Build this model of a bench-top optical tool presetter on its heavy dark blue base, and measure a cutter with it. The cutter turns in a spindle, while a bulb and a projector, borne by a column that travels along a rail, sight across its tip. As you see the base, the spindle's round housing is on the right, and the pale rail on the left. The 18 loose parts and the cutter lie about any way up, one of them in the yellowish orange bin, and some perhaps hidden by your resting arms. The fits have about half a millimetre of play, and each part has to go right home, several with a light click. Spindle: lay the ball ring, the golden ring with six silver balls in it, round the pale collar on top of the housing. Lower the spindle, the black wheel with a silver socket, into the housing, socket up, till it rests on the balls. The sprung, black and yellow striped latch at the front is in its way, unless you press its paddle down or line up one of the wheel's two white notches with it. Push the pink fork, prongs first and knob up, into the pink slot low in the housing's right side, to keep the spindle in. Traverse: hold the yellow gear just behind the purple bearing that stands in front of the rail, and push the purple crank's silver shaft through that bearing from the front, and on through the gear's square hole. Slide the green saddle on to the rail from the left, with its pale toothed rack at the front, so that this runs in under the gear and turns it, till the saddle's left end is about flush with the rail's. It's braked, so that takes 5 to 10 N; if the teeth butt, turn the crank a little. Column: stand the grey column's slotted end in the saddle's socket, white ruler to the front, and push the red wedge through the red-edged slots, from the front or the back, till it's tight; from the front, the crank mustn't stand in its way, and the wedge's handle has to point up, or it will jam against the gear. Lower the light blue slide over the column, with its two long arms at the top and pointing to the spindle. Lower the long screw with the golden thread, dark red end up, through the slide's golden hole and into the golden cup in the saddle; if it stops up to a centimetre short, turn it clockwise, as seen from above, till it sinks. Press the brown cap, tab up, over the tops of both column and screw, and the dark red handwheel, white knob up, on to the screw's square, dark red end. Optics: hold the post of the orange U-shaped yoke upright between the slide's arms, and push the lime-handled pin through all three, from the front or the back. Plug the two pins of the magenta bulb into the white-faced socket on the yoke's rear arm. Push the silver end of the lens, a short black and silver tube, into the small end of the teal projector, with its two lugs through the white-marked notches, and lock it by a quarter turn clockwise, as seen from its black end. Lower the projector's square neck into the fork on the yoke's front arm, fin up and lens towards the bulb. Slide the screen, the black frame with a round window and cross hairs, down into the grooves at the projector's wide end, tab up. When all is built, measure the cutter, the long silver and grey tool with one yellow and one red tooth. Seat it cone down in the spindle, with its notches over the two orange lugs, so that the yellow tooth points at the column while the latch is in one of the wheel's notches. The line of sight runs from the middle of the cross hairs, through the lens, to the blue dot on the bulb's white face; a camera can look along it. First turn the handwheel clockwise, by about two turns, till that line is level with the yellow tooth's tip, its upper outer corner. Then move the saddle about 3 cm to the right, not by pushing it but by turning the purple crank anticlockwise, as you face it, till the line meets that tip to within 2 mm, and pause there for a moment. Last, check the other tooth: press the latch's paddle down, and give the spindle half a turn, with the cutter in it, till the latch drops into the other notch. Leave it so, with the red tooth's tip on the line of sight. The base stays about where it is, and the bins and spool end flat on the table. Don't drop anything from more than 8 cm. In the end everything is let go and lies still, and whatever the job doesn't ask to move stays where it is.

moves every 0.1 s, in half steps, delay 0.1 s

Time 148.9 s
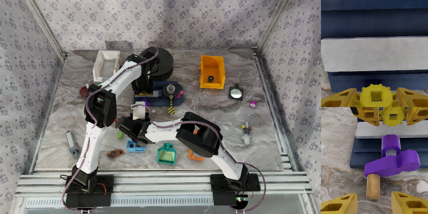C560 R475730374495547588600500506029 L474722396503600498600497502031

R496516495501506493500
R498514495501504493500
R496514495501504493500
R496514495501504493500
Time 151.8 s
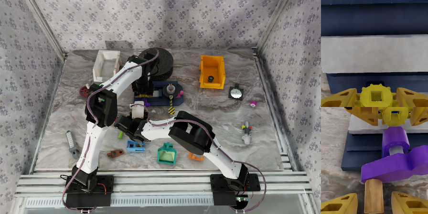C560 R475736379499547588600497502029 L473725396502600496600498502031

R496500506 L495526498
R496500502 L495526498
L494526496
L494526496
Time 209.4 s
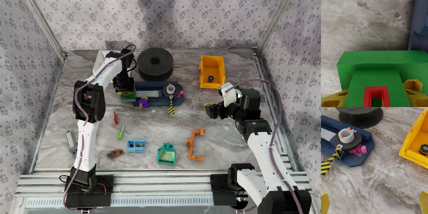C560 R556695370456549575586498552080 L450726401501600493600500503034

L504500500
L504498500
L504498500
L504500500
L504500500
L504500500
L503500501
L503498501
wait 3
L507500501500500500508
L514500502
L519500502
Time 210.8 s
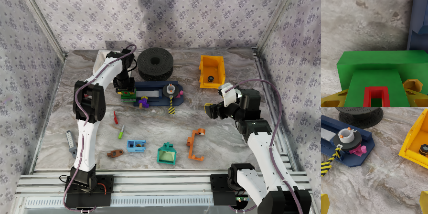C560 R556695370456549575586498552080 L451726401500600492600500503034

L521500503
L521500502
L519500502
L512502501
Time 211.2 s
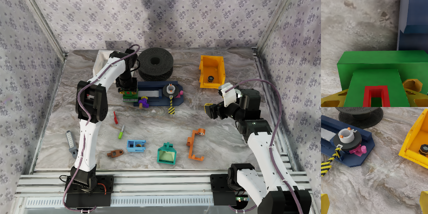C560 R556695370456549575586498552080 L454726401499600492600501502034

L512500503
L514500502
L512502503
L512502503
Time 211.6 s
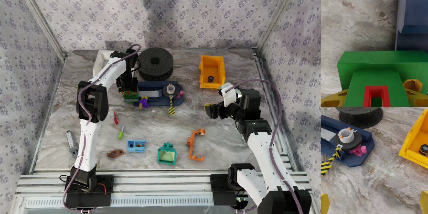C560 R556695370456549575586498552080 L454725401499600492600501502034

L512502503
L512502503
L512502503
L512502503
L511502504
L511502504
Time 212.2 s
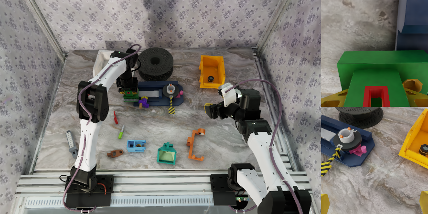C560 R556695370456549575586498552080 L454725401499600492600502503034

L511502504
L510502502
L509502500
L509502500
L509502500
L509500500
L507500501
L507500501
L507502501
L507500501
L507500501
L507500501
L507500501
L501500502502502495500
L497502503504502494500
L501502502504504494500
L504502500504504494500
L507502501506504495500
L507504501507504497500
L510504502505504496500
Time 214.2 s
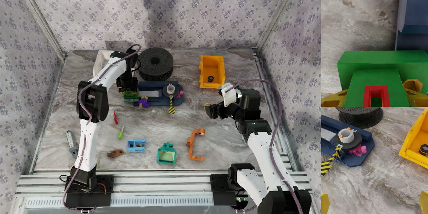C560 R556695370456549575586498552080 L454726401499600492600501503034

L510504502500502496500
L512502501
L512502503498500495500
L512500503502502495500
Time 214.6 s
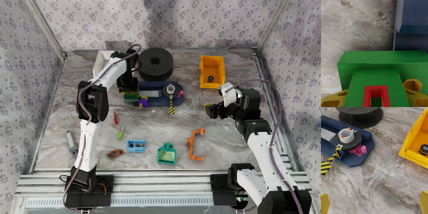C560 R556695370456549575586498552080 L454726401499600492600501504034

L514500502504504494500
L516500501504504494500
L516502501502504495500
L516502501502504495500
L516502501502504495500
L516502501502504495500
L516502501502504495500
L516502501502504495500
L516502501502504495500
L516502501502504495500
L516502501502504495500
L516502501504504494500
L516502501502504495500
L516502501502504495500
L516502501502504495500
L516502501502504495500
L506502504504502494500
L497502503504502494500
L497502503504502494500
L501502502504504494500
L504500500503506492500
L505502502506506495500
L507504501509506496500
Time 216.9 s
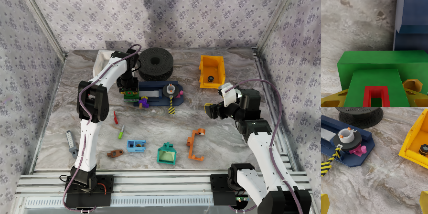C560 R556695370456549575586498552080 L454726401499600492600501504034

L510504502505504498500
L510504502501502497500
L493500503496498502500
L475500503492494501500
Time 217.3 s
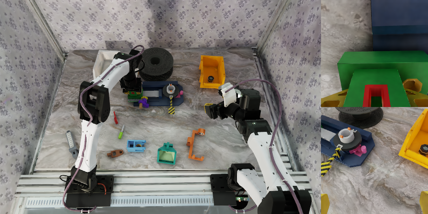C560 R556695370456549575586498552080 L460726401503600495600497501034

L470498503496496502500
L474498501503498501500
L474500501501498502500
L476500500
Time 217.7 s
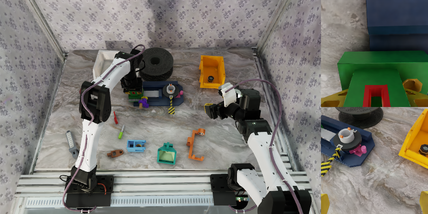C560 R556695370456549575586498552080 L460726401502600494600498502034

L476500500
L476500500
L476500500
L476500500
L476500500
L476500500
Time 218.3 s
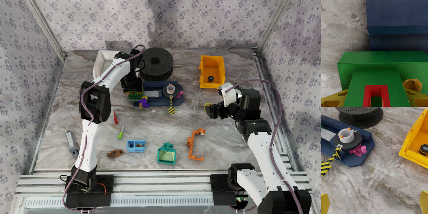C560 R556695370456549575586498552080 L460726401503600494600497502034

L478500499
L481500498
L483500497
L483500497
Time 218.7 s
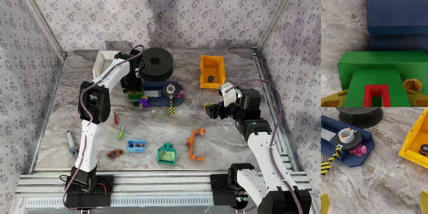C560 R556695370456549575586498552080 L460726401503600495600497502034

L483500497
L486500498
L486500498
L486500498
L487500500
L487500500
L487500500
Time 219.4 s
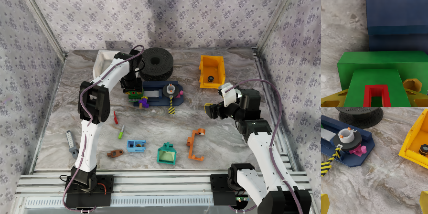C560 R556695370456549575586498552080 L460726401504600495600496502034

L488500499
L490500498
L490500498
L491500500
L491500500
L491500500
L491500500
L491500500
L491500500
L491500500
L491500500
L491500500
L491500500
L491500500
L491500500
L491500500
L496500500501500502490
L501500502502500499490
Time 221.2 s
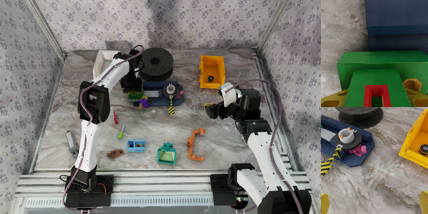C560 R556695370456549575586498552080 L460726401504600495600496501034

L501500502500500500526
L501500502500500500526
L504500500500498500517
L522500495
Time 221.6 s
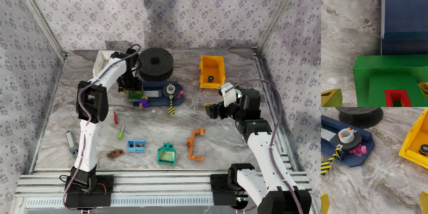C560 R556695370456549575586498552080 L457726402505600495600495502059

L523500494
L523500494
L523490494
L517480494
L517464494
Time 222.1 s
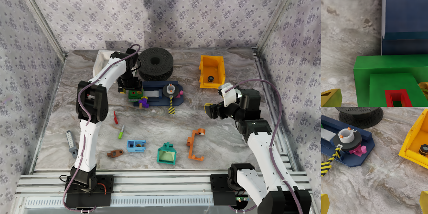C560 R556695370456549575586498552080 L457726402504600494600496502059

L515448495
L514432496
L513428494
L512436492499498498490
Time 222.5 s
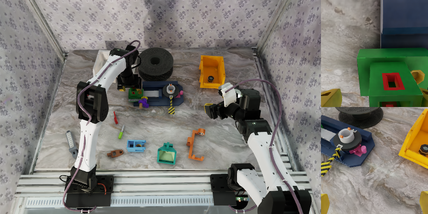C560 R556695370456549575586498552080 L457717403504600496600496502057

L511448491497498499490
L505456487499504489484
L499456487503508479489
L497464488507514468485
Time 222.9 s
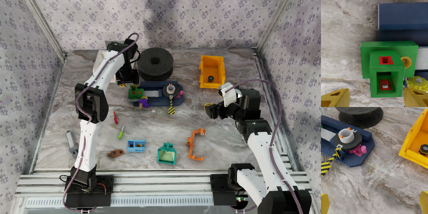C560 R556695370456549575586498552080 L456712402504600495600496501040

L495458498516516458490
L501462513524518452485
L512472521527522448489
L521486526529524447485
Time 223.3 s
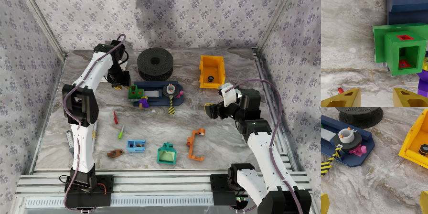C560 R556695370456549575586498552080 L449710398519598496598481497020

L523492527530524449490
L523492527529522452485
L522486529531522453489
L524484529530520455500
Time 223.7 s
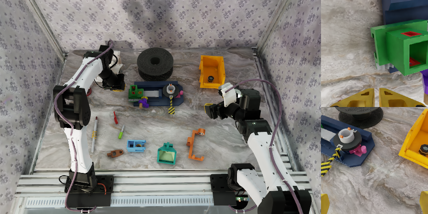C560 R556695370456549575586498552080 L446715398535594499593465489000

L523484527529518458500
L523486527528518461500
L522486525526518462500
L522486523527516463500
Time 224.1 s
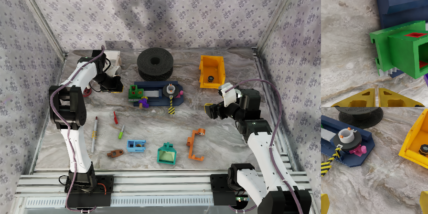C560 R556695370456549575586498552080 L445719399547588502587454482000

L521488521525514464500
L522492519524514465500
L521490521524514467500
L519494522523514468500
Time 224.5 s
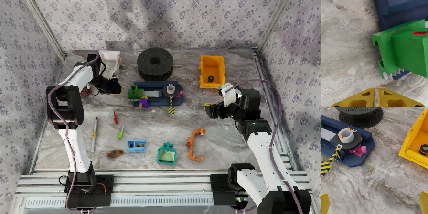C560 R556695370456549575586498552080 L443721399556583505581446476000

L517500519521514469500
L519506518519514469500
L519514513515514471500
L519520513512512473500
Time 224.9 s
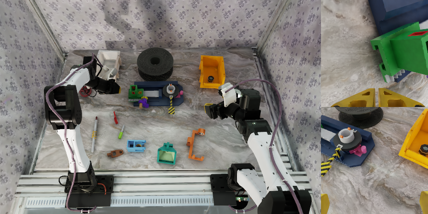C560 R556695370456549575586498552080 L442722400562578508576442469000

L518530511509512472500
L519536509507510473500
L519538507508510474500
L521536508507508477500
